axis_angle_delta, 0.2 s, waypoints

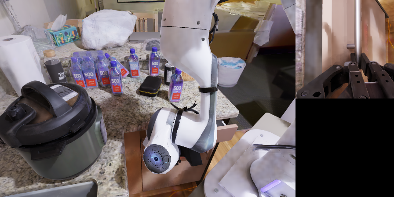R 324 82 -83, 29 -62 -73, -71 37 -60, 13. Camera 68 444 522, 61 -50 -62, -63 -78 0

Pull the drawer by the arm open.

position: -2.7 1.4 -0.1; rotation: 0.36 0.90 -0.23 3.8; gripper: 0.0
